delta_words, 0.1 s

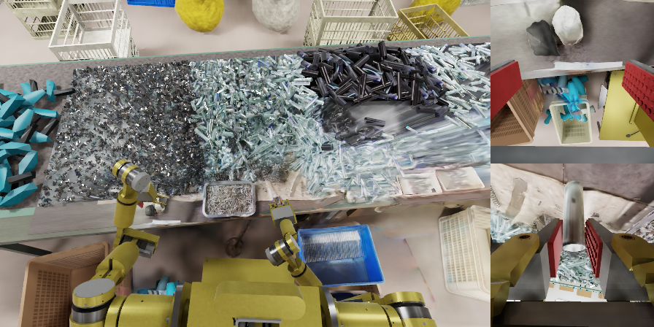R 167 1156 411, -2 71 70, -96 17 -20, 21. L -395 1117 367, 0 100 -4, 100 0 -1, 83. Camera 1249, 1 89 46, 100 -1 0

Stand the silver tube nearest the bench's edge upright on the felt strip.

R left 19 down 16 near 7 cw 6 tipleft 10 close 6 L right 0 tipaway 0
